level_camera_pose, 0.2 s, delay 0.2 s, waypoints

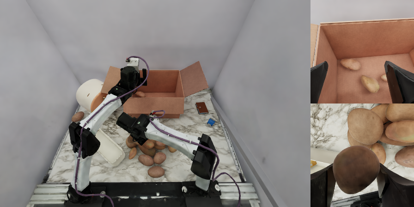R -103 671 309, -3 88 47, 72 35 -60, 61. L -115 536 635, 11 20 97, 99 -4 -10, 92. Camera 851, 0 78 62, 100 0 0
R474668327497588547572535440061 L471634409511520597599496490092

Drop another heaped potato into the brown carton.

R479648336495584554573540445020 L465634400514525596599496486092
